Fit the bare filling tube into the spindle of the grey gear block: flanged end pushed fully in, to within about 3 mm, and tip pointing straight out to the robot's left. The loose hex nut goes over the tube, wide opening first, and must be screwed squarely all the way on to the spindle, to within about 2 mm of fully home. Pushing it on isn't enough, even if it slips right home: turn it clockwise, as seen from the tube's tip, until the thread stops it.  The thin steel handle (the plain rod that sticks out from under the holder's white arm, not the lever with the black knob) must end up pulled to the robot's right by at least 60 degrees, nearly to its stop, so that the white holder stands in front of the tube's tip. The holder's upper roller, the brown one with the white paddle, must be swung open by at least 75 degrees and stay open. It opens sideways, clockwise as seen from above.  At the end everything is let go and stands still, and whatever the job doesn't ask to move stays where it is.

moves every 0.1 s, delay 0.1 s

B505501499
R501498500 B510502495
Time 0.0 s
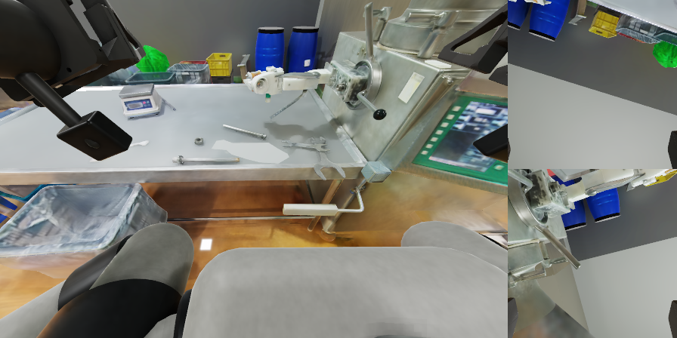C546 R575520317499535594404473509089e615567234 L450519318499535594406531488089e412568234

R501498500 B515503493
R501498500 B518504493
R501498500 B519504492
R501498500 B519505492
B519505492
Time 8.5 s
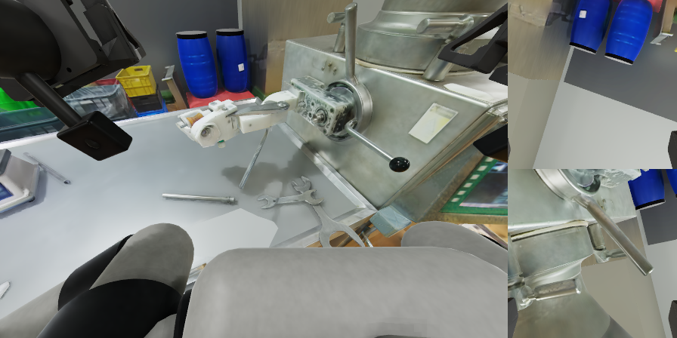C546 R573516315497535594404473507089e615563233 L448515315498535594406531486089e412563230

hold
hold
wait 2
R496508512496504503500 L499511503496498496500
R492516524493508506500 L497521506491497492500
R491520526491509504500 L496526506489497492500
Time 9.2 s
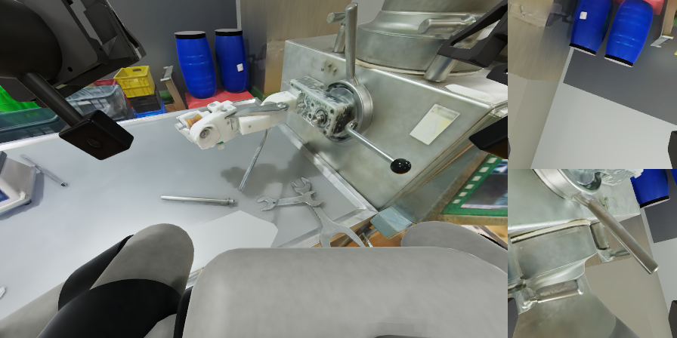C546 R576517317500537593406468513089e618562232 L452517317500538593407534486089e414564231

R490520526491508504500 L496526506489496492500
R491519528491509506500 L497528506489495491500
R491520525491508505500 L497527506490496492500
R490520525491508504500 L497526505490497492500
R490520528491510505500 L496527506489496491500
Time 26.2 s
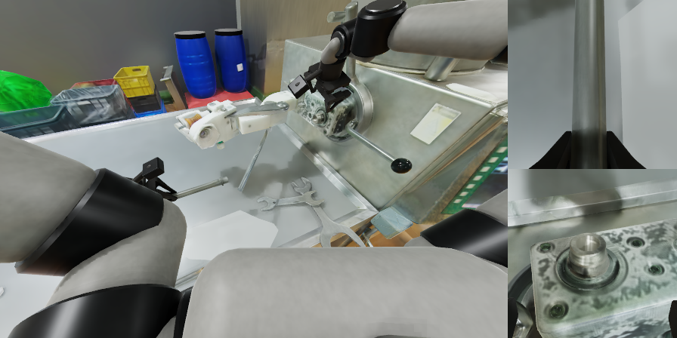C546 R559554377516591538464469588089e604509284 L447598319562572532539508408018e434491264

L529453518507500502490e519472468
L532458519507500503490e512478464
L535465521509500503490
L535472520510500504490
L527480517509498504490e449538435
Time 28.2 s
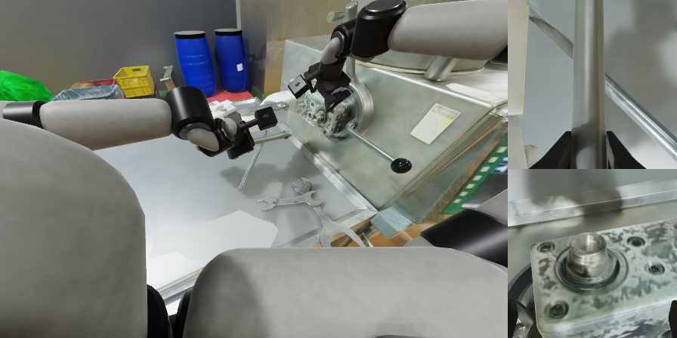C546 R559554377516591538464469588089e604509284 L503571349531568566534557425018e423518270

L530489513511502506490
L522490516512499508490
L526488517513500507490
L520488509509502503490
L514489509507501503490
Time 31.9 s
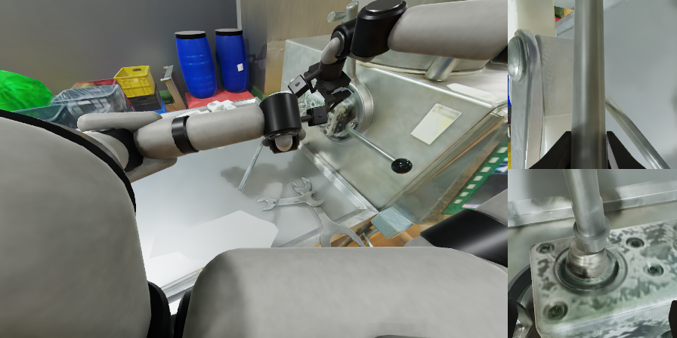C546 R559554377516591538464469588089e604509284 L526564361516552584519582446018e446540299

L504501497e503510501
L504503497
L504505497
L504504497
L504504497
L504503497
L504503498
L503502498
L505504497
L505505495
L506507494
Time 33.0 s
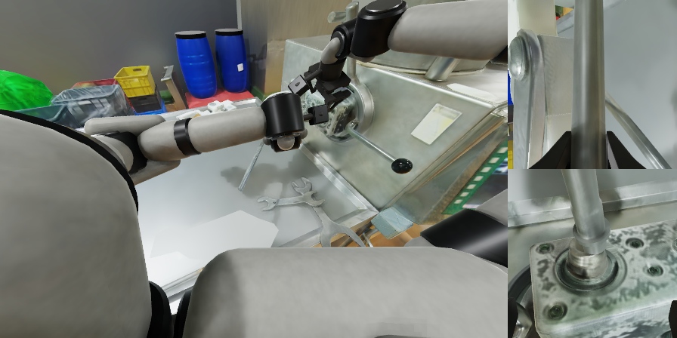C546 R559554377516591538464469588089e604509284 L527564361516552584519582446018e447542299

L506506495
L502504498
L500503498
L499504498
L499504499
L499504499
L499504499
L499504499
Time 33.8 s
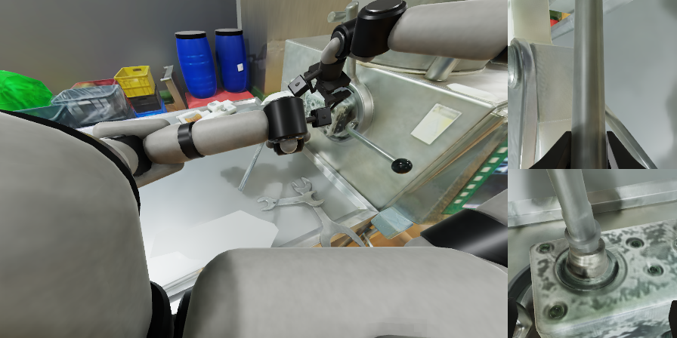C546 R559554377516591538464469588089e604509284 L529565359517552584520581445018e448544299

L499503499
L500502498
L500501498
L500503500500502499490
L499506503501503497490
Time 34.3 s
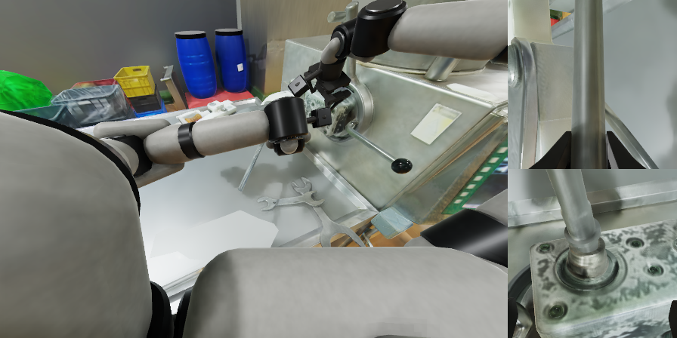C546 R559554377516591538464469588089e604509284 L529565359517552584520582446018e448544299

L498507504501503497490
L497508503501503497490
L497508503501503497490e490508493
L498509504501503497490e490510492
L498508504500503497490
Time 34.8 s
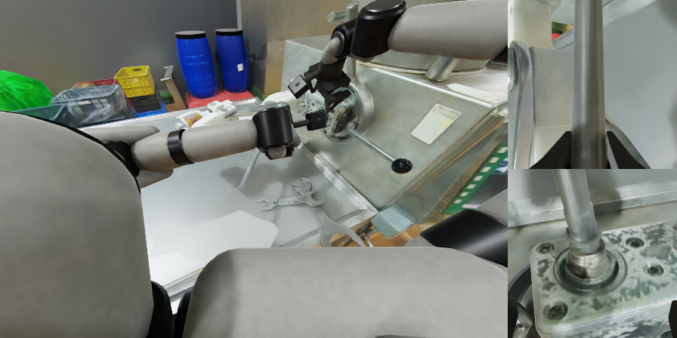C546 R559554377516591538464469588089e604509284 L528567361524548585521582448018e443545296

L498508505500503497490
L498507506500503497490
L498507507500502497490
L498507508500503497490
L499505507500502497490
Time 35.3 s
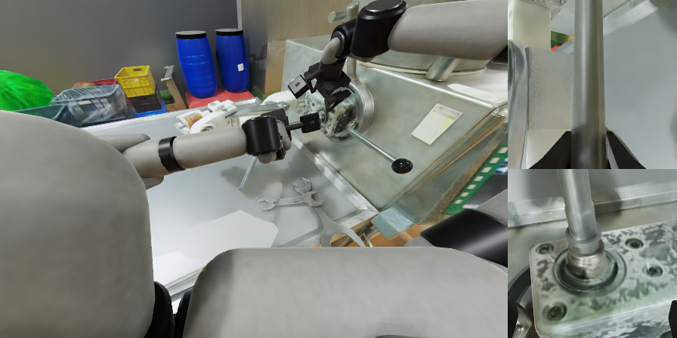C546 R555557377516591538464469588089e600512284 L523572362531545584522582448018e435549294

L500500500500500500490
L500500500500500500490
hold
L499502502
hold
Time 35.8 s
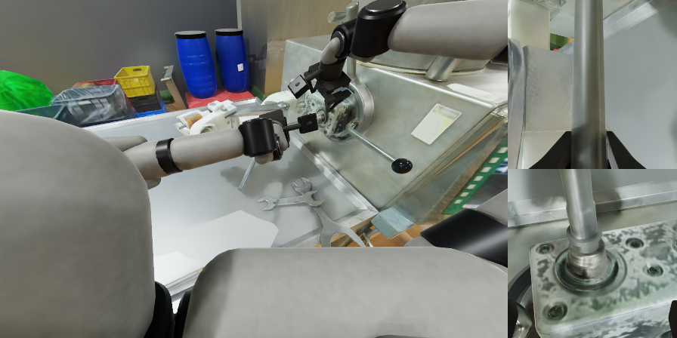C546 R559554377516591538464469588089e604509284 L527570363531544584523582448018e438547292

hold
L499503505501502498490
L498505507501505497490
L498506507501505497490
L498506507501504497490
L497507508501504497490
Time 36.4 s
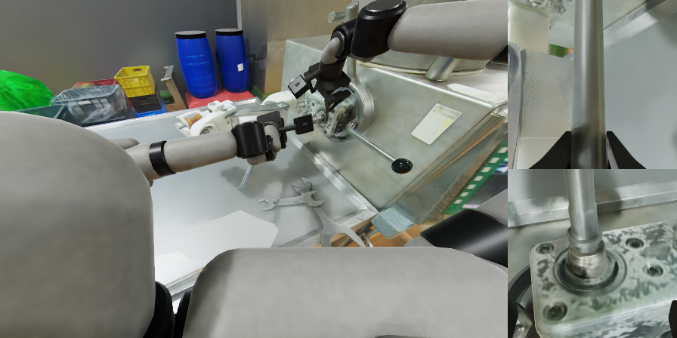C546 R559554377516591538464469588089e604509284 L526571365538542583524582448018e436546290

L497506506501503498490
L499504505
L502503505500501500490
L504502506
L506501505e505510504
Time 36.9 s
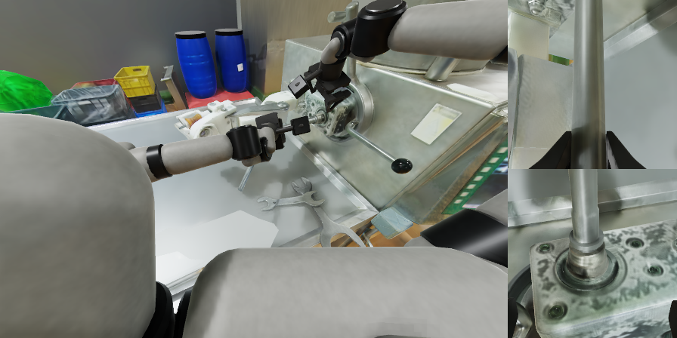C546 R559554377516591538464469588089e604509284 L527572367542539582524582448018e434547289

L507501504e506511504
L506502503
L506500502
L506499501
L505499501
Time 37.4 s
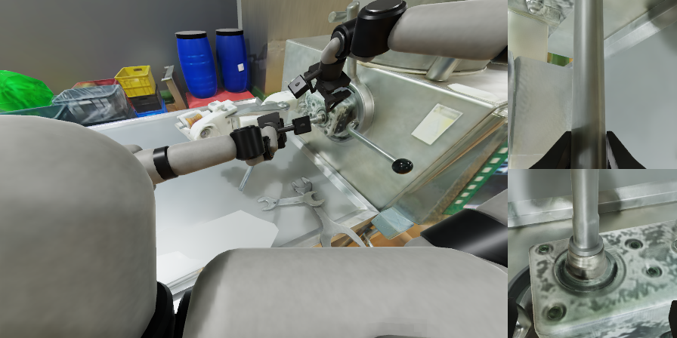C546 R555557377516591538464469588089e600512284 L524576368542540582523582448018e432552290

L505499501
L505499501
L505499500
L505499500
L505498500
L504498500500501499514
L503499500500501499505
L502497497500501499524
L494500496499500501518
L487496486499499501519
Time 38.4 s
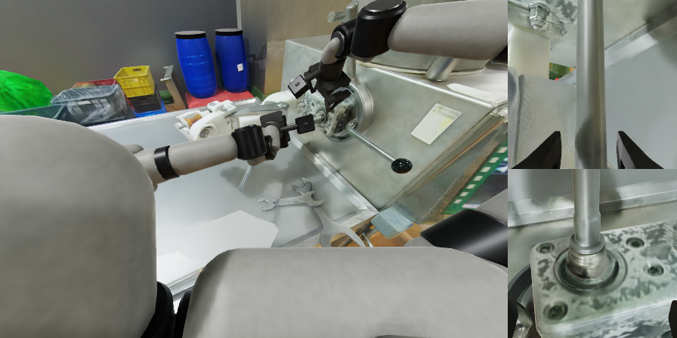C546 R559554377516591538464469588089e604509284 L531571367544538581524582448035e436549290

L480492478499498501510
L484495484500498501506
L477500487498496502509
L470502482496495503508
L473499482497496502505
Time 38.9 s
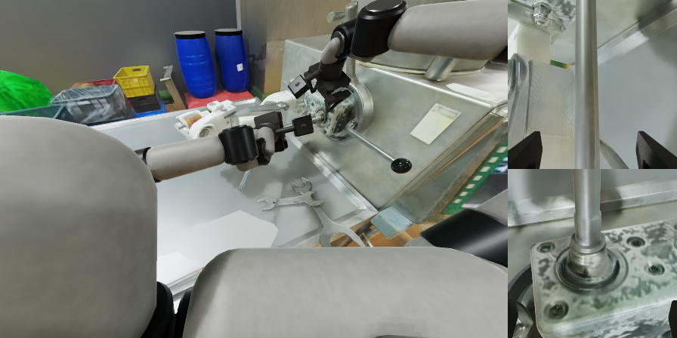C546 R559554377516591538464469588089e604509284 L525567357544540580524581447054e430545284

L469503486496495503507
L464504485494494504507
L459499487496493504505
L470497494498494503500
L470499492497494504507
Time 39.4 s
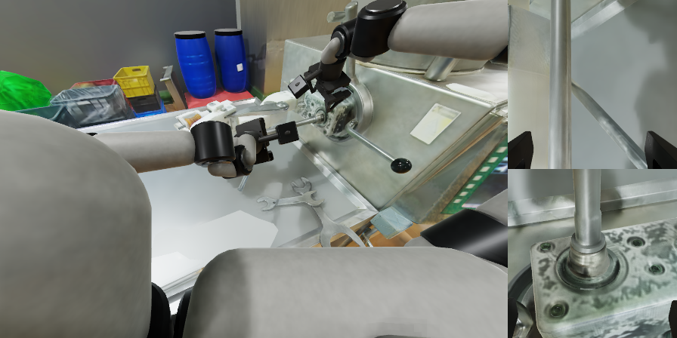C546 R559554377516591538464469588089e604509284 L512569346538550578525575439062e423526273

L468500487496494503507
L459500485495493504505
L469496493498495503500
L470498490497495503507
L468502484495495503507
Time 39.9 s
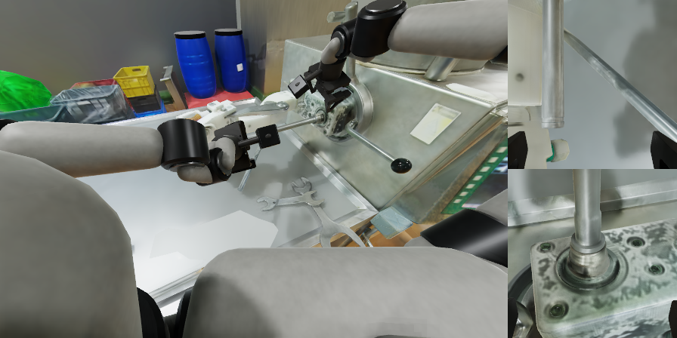C546 R559554377516591538464469588089e604509284 L500570339532557576527571435070e422511258

L461501483494493504504
L472497491497495503500
L472499490496495502508
L468503485494495502508
L460503482494493503505
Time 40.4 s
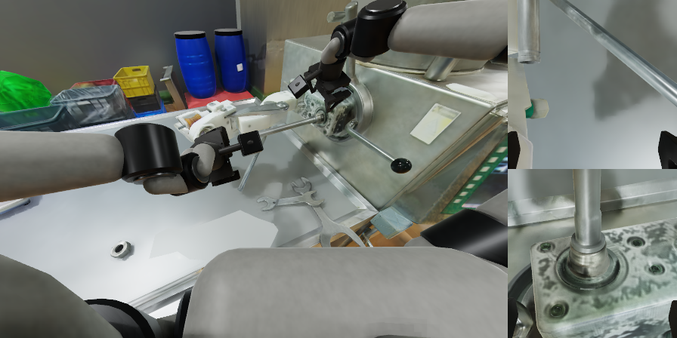C546 R559554377516591538464469588089e604509284 L488572330525566571529565429079e424504242

L473499491498495503500
L474501492497495503507
L470507488494495503507
L464509485493493503500
L463509486492493505500
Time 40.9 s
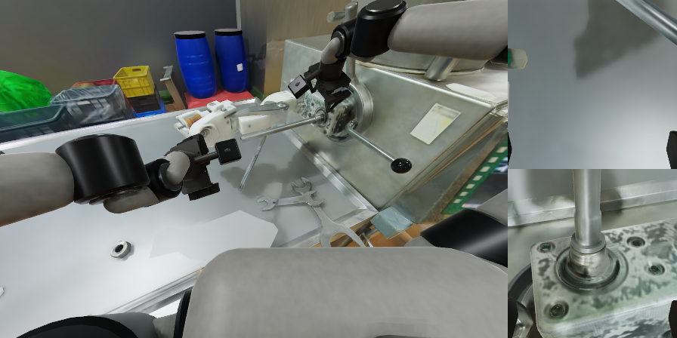C546 R559554377516591538464469588089e604509284 L476575322518573566531559425087e426503226

L463512485490493506500
L467512488491493506500
L467514488490493506500
L464517488488493507500
L466516490489493507500
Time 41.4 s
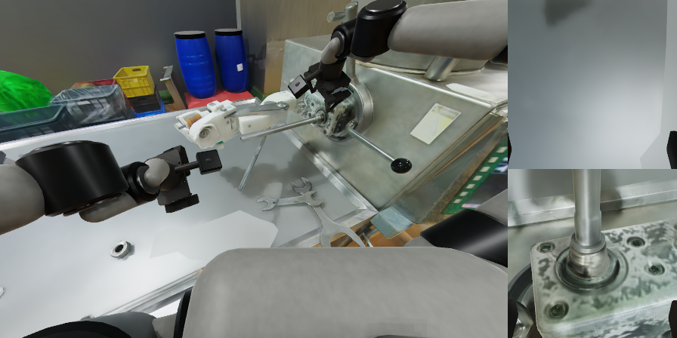C546 R559554377516591538464469588089e604509284 L462581315506584553533549419087e427504219

L468518490489493507500
L468521490488493507500
L472520491489494506500
L472520492489494506500
L469522490487493507500
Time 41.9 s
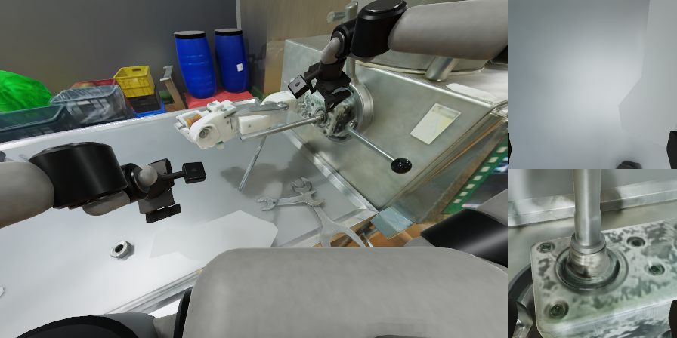C546 R559554377516591538464469588089e604509284 L449589311493593537536537414087e426504223

L472520491489494507500
L474520491489494507500e502496522
L470522490487493507500e502496527
L471511499491495508500
L475510502492496507500
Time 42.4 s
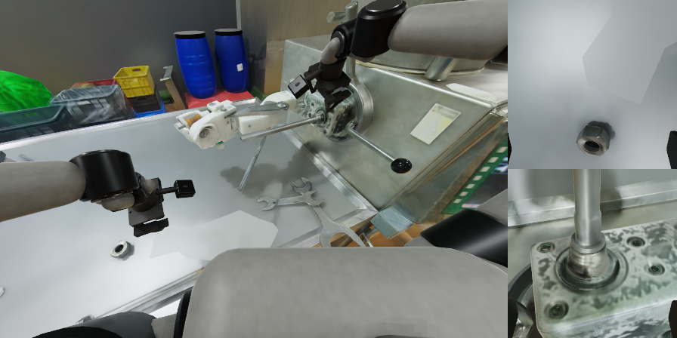C546 R559554377516591538464469588089e604509284 L436601305480597515541522412087e425503234

L471521490488494507500
L473520489488494506500
L475519490488494506500
L474519490489493506500
L474519491489494506500
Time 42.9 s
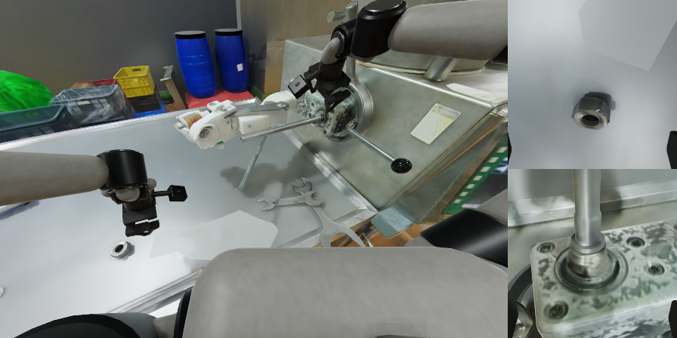C546 R559554377516591538464469588089e604509284 L425608303469595497545512412087e425504246

L486512493493496503500
L488509495495496503500
L485508495495496504500
L485509494494496504500
L488508494495496503500
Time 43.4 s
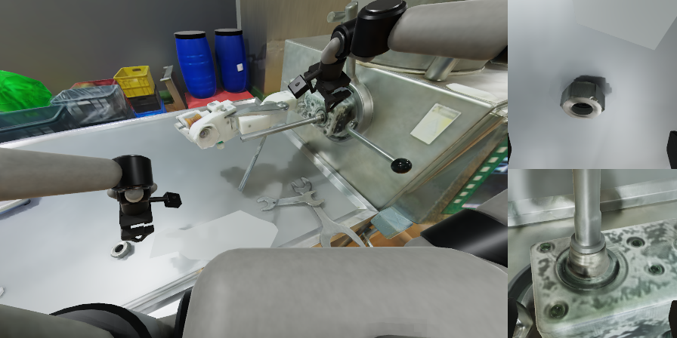C546 R559554377516591538464469588089e604509284 L418614300464592485549505413087e425506254

L489506495496497502500e497508505
L489505496497497502500e497508503
L490505496497497503500
L489505493496496503500
L489505495496496502500
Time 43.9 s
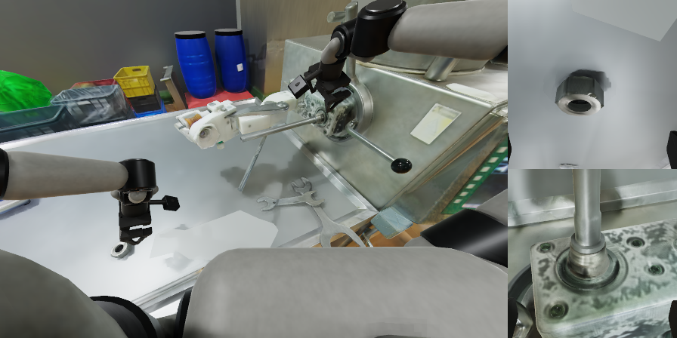C546 R559554377516591538464469588089e604509284 L415617299461590479551502414087e425509257

L493503496498497501500
L495501497
L496500499
L496500499
L496500499
L496500499
L496500499
L497500499
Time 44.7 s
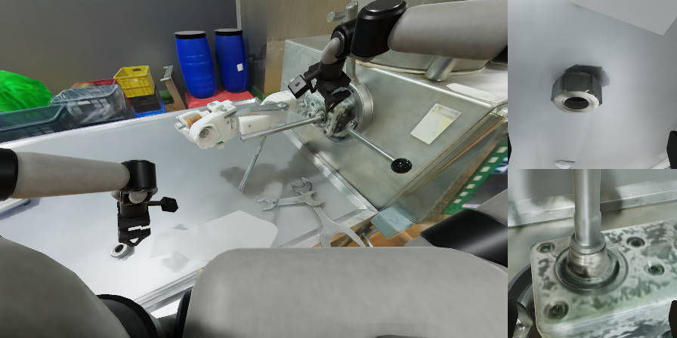C546 R559554377516591538464469588089e604509284 L414618298461589476552500415087e425510259

hold
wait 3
L489509496500492500500
L477517491500484500500
L470523486499480501492
L471524483498480501492
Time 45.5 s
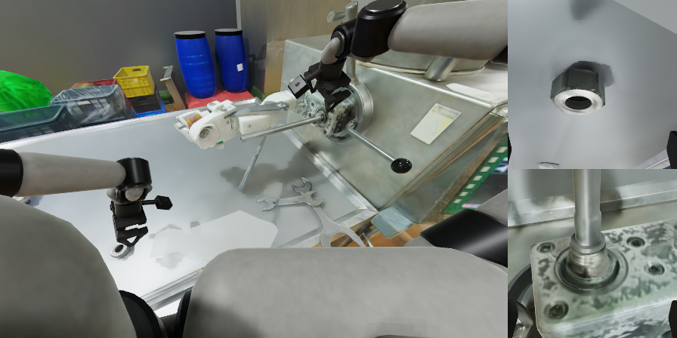C546 R559554377516591538464469588089e604509284 L408621297465589470565500424086e424512260

L483516490499489501495
L487514493500491500495
L488516494500490500495
L486514495500492501500
L494516495500497500500
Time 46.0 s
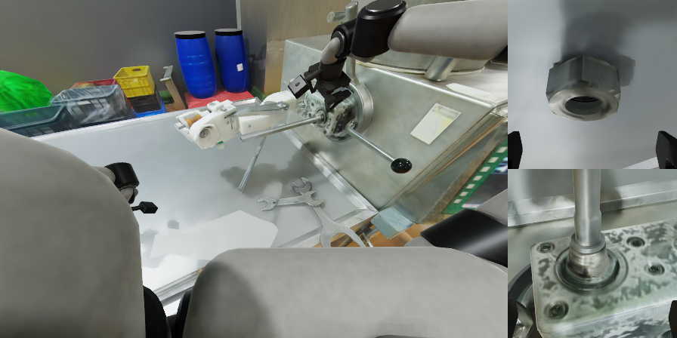C546 R559554377516591538464469588089e604509284 L398628292472588462581500441075e422519263

L500516500
L500515500
L500510500
L500508502500501500495
L500508503501501500495
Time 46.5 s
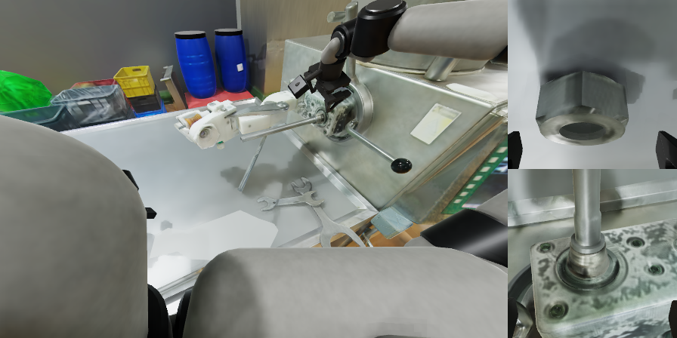C546 R559554377516591538464469588089e604509284 L397633291474588461582499443074e422522265

L501510502
L501511500
L500510501
L501508502
L501505502
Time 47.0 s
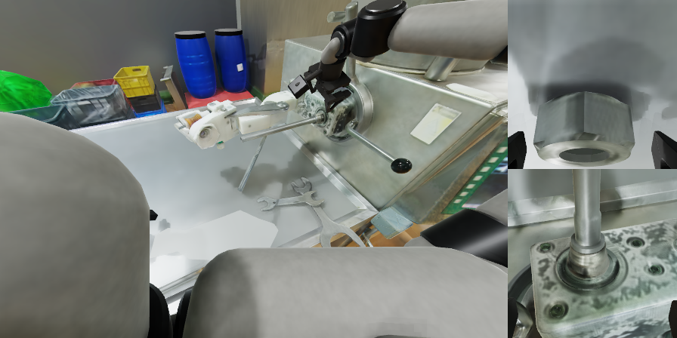C546 R559554377516591538464469588089e604509284 L397637290474588461582499443070e421524266

L501503503
L501502503
L501502503
L501502503
L501502502
L501502501
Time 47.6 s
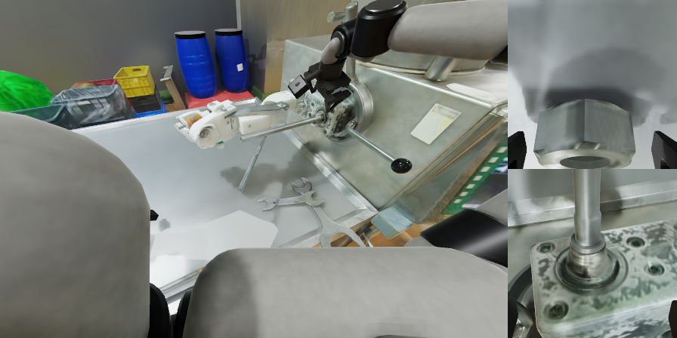C546 R559554377516591538464469588089e604509284 L397637291473588461582500443070e421525266

hold
hold
L500501500500500500460
L500501500500500500460
L500501500500500500460
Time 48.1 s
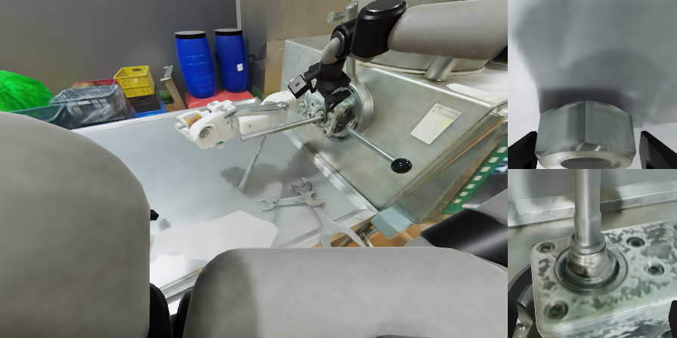C546 R559554377516591538464469588089e604509284 L397637291473588462582500442051e421525266

L500501499500500500460
L500501499500500500460
L500501499500500500460
L500486499
L501471500
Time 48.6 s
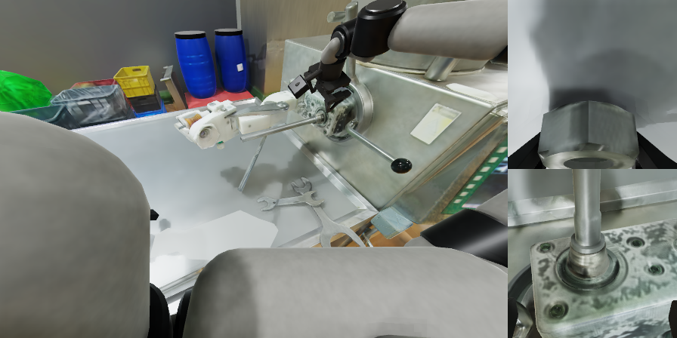C546 R559554377516591538464469588089e604509284 L397637291473588462582500442045e421524265

L507463503504503498490
L508464506509506496490
L516471502512509493490
L518474500514511492490
L519474502515511491490
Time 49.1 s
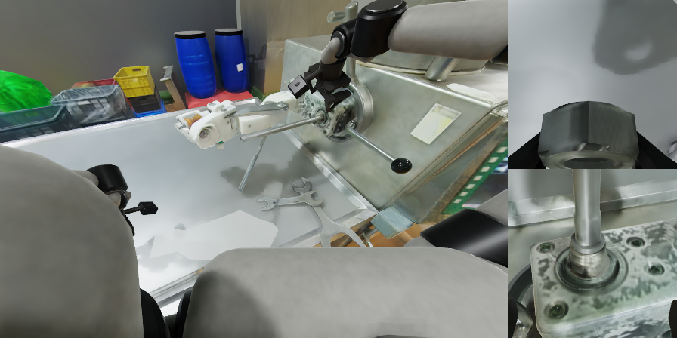C546 R559554377516591538464469588089e604509284 L404624291478594474574499433045e422512252

L518473504515511492490
L519473503514511492490
L522475501514511491490
L522475502514510491490
L522475503514510491490
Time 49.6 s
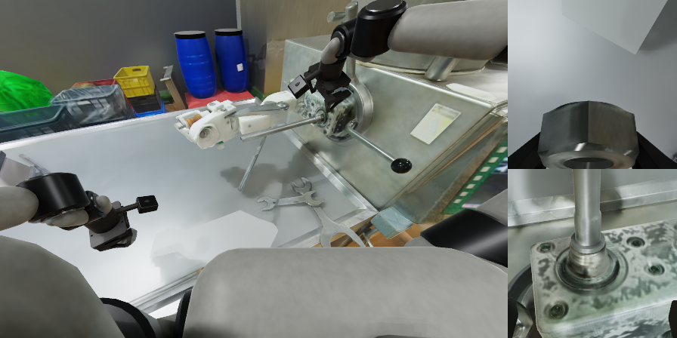C546 R559554377516591538464469588089e604509284 L416612292491600502559507420045e425505227

L524475505514511491490
L524476505514511491490
L526477506514511491490e516498469
L527478508514511492490e515497476
L528481508513510491490
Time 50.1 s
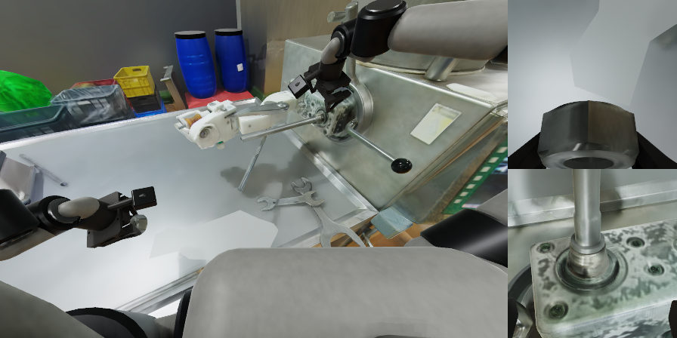C546 R559554377516591538464469588089e604509284 L429600297510596527543520412045e432505208

L530483508513509490490
L529480515515508491490
L531480518515507491490
L523486514510505493490
L523487516509505494490
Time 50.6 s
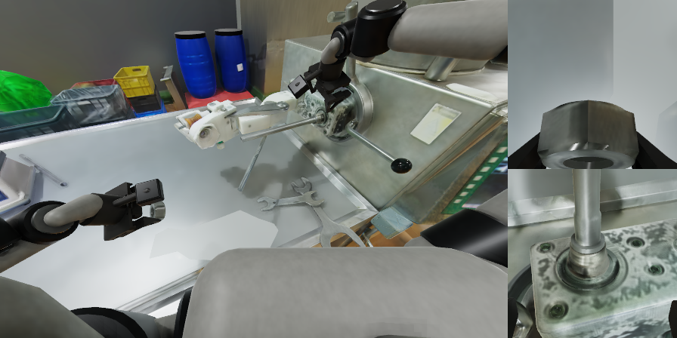C546 R559554377516591538464469588089e604509284 L444592302530585544535533412045e435506203

L527486519511505493490
L528486519511506493490
L527487519510506493490
L527487521510505493490
L528488520510505493490
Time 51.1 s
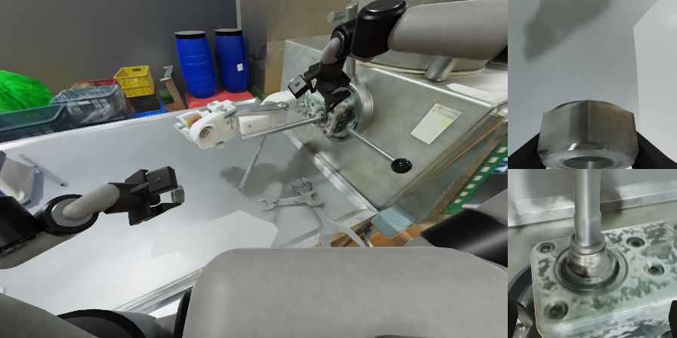C546 R559554377516591538464469588089e604509284 L457585310544571554532544416045e432506208

L529488520510506493490
L529488520510506492490
L528489519510506492490
L529490519510506493490
L529490520509506493490
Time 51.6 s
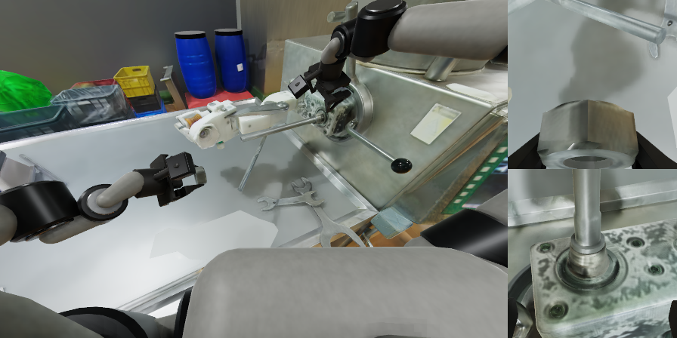C546 R559554377516591538464469588089e604509284 L471578320558553561532555422045e427505220

L530489520509506493490
L527491522510506492490
L527493524511507492490
L519497519508505495490
L516500520503503498490
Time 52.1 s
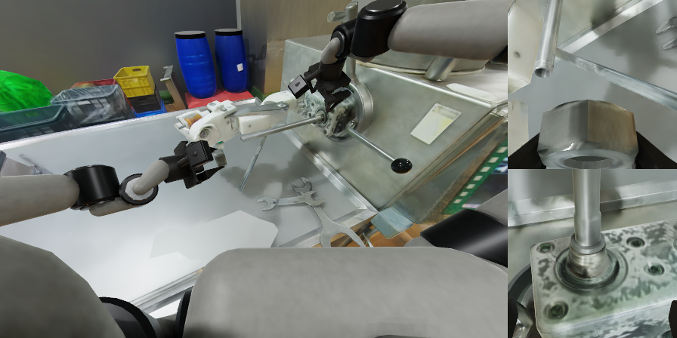C546 R559554377516591538464469588089e604509284 L484573331570534563533563430045e423506238

L512501527
L507500521e495510517
L506504516e495511514
L502511515
L500512518
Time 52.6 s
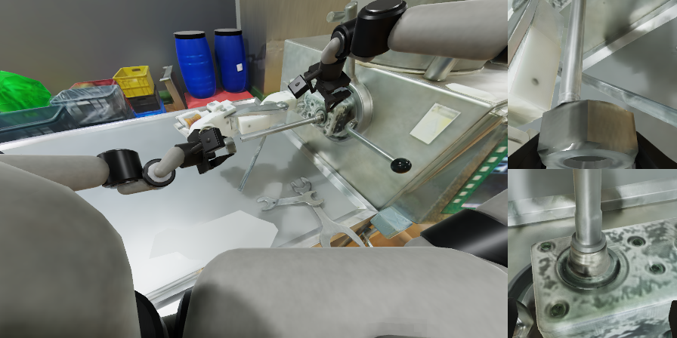C546 R559554377516591538464469588089e604509284 L488572342571531563533565432045e422509249

L504502512
L503502509
L502505509
L502504511
L502503508
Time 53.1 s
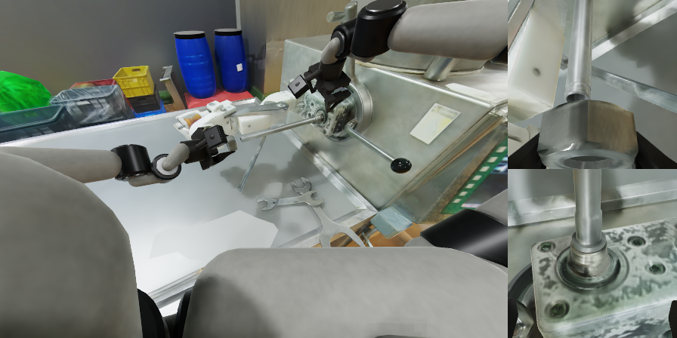C546 R559554377516591538464469588089e604509284 L488574348571531563533565431045e422512255

L501503508
L501503508
L502503508
L502503506
L501503503
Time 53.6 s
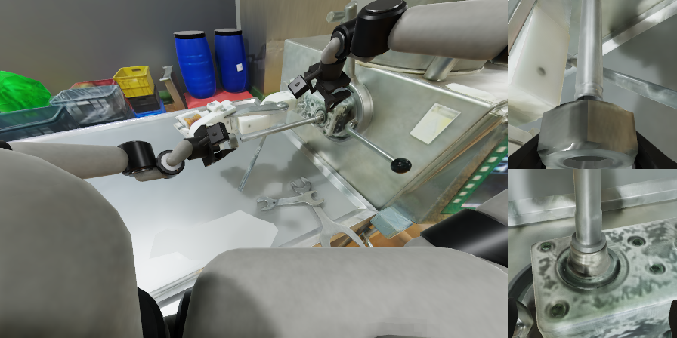C546 R559554377516591538464469588089e604509284 L489574352571531563533565431045e422513258

L500502501e497505499
hold
L500503498
L499505498
L500503498
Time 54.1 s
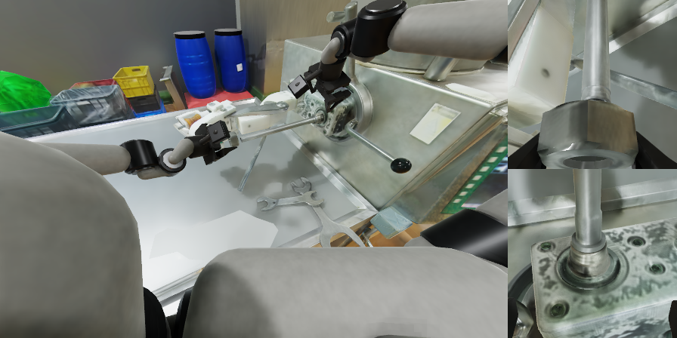C546 R559554377516591538464469588089e604509284 L489574353571531563533564431045e421514259

hold
hold
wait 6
L502502502
L504503504
L504503504
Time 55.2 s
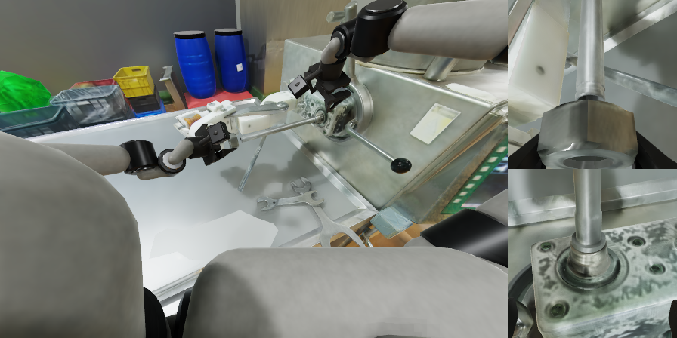C546 R559554377516591538464469588089e604509284 L489575353571532563532564431045e421514259

L506503503
L505502503
L506501503
L507500504
L508500504
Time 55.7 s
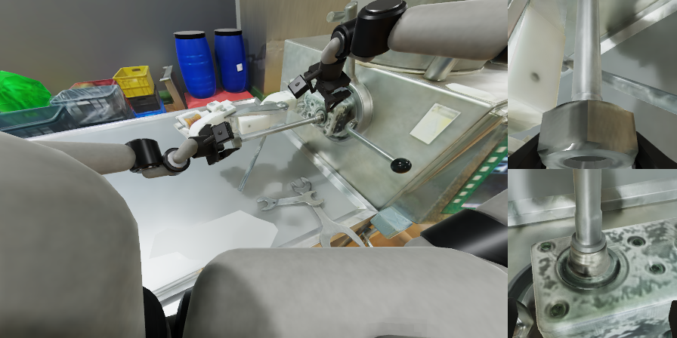C546 R559554377516591538464469588089e604509284 L491575354571533562531564430045e422515261

L506499504
L506499504
L507499504
L506499503
L506499503
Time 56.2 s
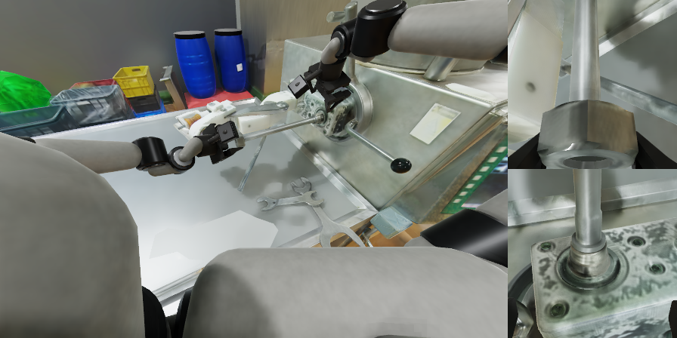C546 R559554377516591538464469588089e604509284 L494576355571533562531564430045e422516263

L505499504
L506500505
L504501505e498509504
L505500505e498509504
L500500500500500500490
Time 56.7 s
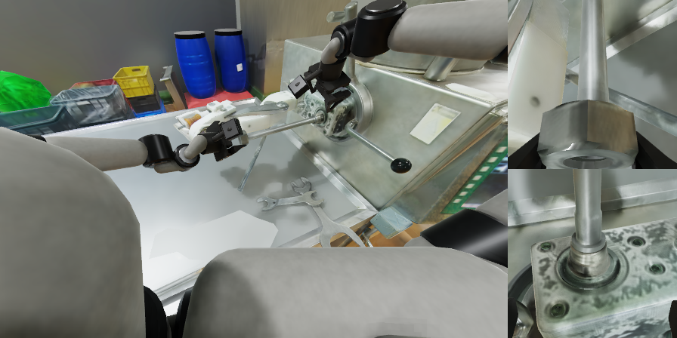C546 R559554377516591538464469588089e604509284 L496575357571532563532565431045e422517264

L500500500
hold
hold
hold
hold
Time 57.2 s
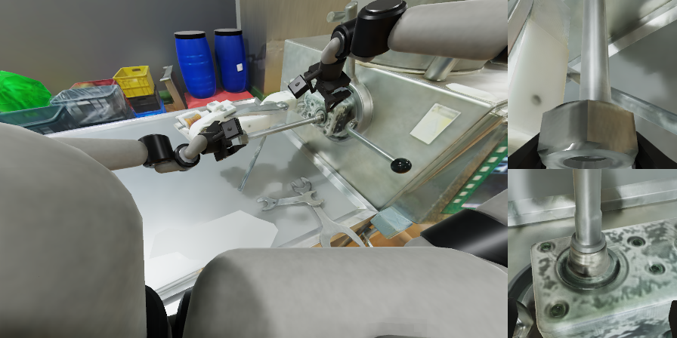C546 R559554377516591538464469588089e604509284 L496575357571533563532565431045e422518264

L503502501
L506502501
L508502502
L510502502
L512502502
L500500500500500500490
L500500500
